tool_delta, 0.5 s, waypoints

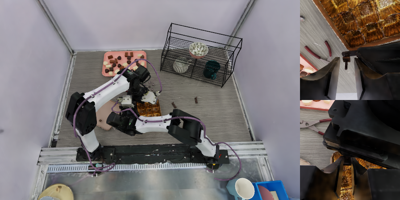R -101 828 404, 10 19 98, 98 -17 -7, 14. L -93 820 431, 15 99 7, -34 12 -93, 27. Camera 939, -1 89 45, 100 1 0

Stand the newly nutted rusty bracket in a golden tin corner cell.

R500500500500500500486 L490485449500500499501
